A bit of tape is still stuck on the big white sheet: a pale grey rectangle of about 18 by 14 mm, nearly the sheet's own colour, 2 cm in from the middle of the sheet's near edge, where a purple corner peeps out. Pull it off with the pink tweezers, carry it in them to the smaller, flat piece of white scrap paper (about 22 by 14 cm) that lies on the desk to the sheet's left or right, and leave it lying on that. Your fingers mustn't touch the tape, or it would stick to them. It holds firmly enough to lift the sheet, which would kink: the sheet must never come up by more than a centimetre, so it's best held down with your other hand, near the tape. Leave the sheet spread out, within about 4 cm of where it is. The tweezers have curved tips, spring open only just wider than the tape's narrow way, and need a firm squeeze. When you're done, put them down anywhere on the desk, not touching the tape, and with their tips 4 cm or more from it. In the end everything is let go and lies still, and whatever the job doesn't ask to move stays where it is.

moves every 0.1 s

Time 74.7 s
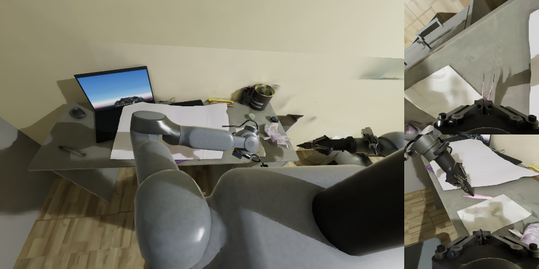C553 R629644351423557528533500594000e689574242 L571673369526583549411500546001e463603328

L480498494501496499499
L482499494500497499499
L486500495500497500499
L489500496
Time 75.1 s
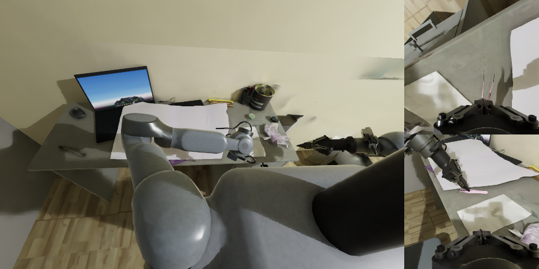C553 R629644351423557528533500594000e689574242 L564673368523583551409500542001e458603325

L493501495
L495503497500499500499
L498505498
L497506498
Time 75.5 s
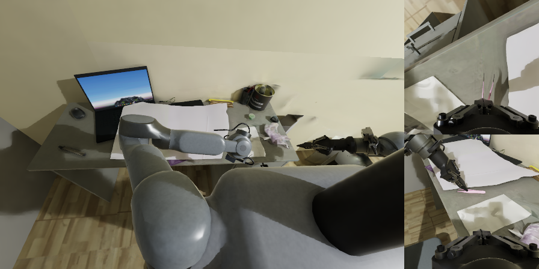C553 R629644351423557528533500594000e689574242 L562674367523583551409500541001e456603324

L497505498
L497505498500499500499
L498505498
L498504499
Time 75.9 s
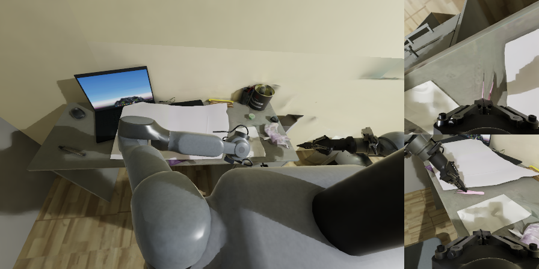C553 R629644351423557528533500594000e689574242 L561676366522583552408500540001e455604323

L499502500
hold
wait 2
L501503500
L501506500
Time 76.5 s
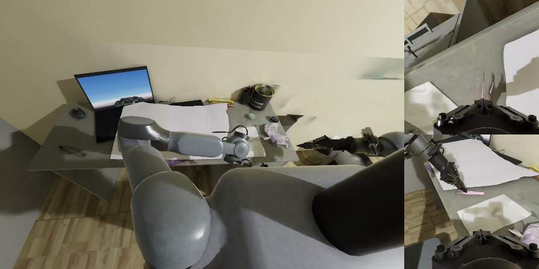C553 R629644351423557528533500594000e689574242 L561677367522583552408500540001e455604323

L500506499
L500504499
L501502500500500500514
L500501500500500500507
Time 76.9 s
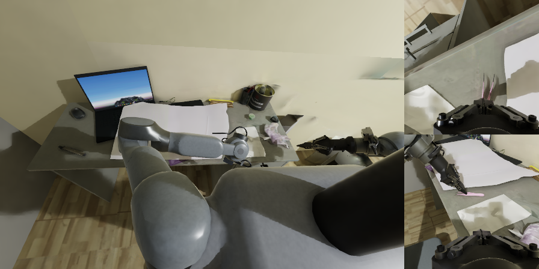C553 R629644351423557528533500594000e689574242 L560678367522583552408500540003e455605323

hold
hold
hold
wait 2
L500494500
